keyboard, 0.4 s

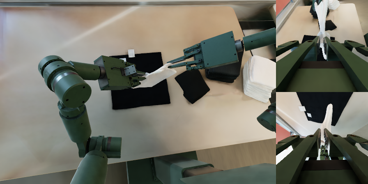R 195 514 286, -72 70 4, 16 22 -96, 9. L 86 546 242, 68 68 28, 29 10 -95, 9. Camera 774, 11 95 31, 99 -12 0

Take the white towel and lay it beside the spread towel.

R> d5 r4 i1 z41 L> x9
